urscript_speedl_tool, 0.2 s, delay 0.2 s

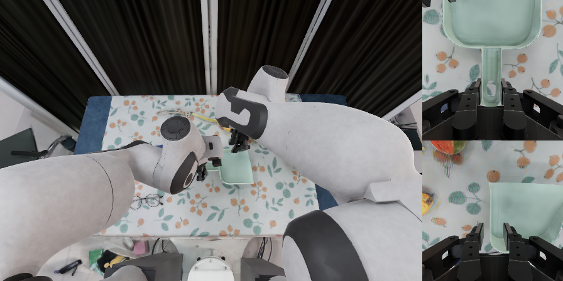R 58 767 311, -27 94 -23, 20 -17 -96, 28. L -53 779 232, 13 99 1, 11 0 -99, 23. Camera 871, -3 92 40, 100 3 0

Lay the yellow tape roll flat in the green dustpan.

speedl(in_tool([0.114, -0.001, -0.038, 0.07, -0.04, -0.03]), a=5) # right
rq_move(129) # right
speedl(in_tool([-0.030, 0.038, -0.003, 0.09, 0.00, -0.69]), a=5) # left
rq_move(254) # left
